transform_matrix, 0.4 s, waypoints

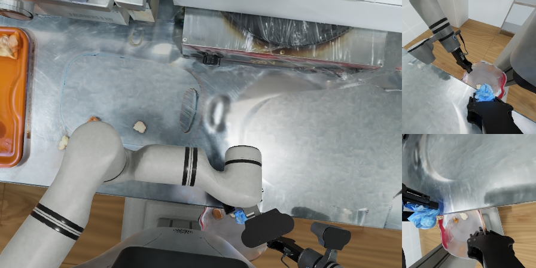R 10 -232 -62, 9 49 -87, -15 -86 -49, 4. L 98 -138 28, -37 -20 -91, -47 88 0, 37. Camera 278 15 808, -2 -4 -100, 12 -99 4
right matrix: 0.984 -0.154 0.087 0.010 -0.177 -0.856 0.485 -0.232 0.000 -0.493 -0.870 -0.062; gripper: 0.004
left matrix: -0.800 -0.473 -0.371 0.098 -0.429 0.881 -0.199 -0.138 0.421 0.000 -0.907 0.028; gripper: 0.037

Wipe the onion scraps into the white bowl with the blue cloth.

right matrix: 0.984 -0.155 0.087 0.010 -0.178 -0.857 0.484 -0.232 -0.001 -0.492 -0.871 -0.062; gripper: 0.000
left matrix: -0.761 -0.466 -0.451 0.057 -0.399 0.885 -0.241 -0.159 0.511 -0.004 -0.860 0.036; gripper: 0.000
